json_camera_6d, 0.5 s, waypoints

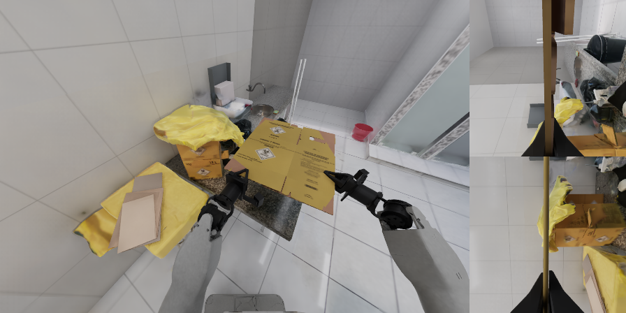R 355 65 537, -65 -52 55, 0 72 69, 4. L 44 58 537, 51 -57 64, -2 74 67, 3. Base. Camera 824, 0 -72 -70
{"right": {"position": [0.355, 0.065, 0.537], "rotation": [0.757, -0.450, 0.473, -0.001, 0.723, 0.690], "gripper": 0.004}, "left": {"position": [0.044, 0.058, 0.537], "rotation": [0.858, 0.353, -0.373, -0.016, 0.745, 0.667], "gripper": 0.003}, "base": [0.000, 0.000, 0.000]}

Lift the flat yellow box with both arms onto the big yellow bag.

{"right": {"position": [0.231, -0.083, 0.525], "rotation": [0.761, -0.449, 0.469, 0.004, 0.725, 0.688], "gripper": 0.000}, "left": {"position": [-0.080, -0.079, 0.521], "rotation": [0.874, 0.328, -0.358, 0.000, 0.738, 0.675], "gripper": 0.000}, "base": [0.000, 0.000, 0.000]}
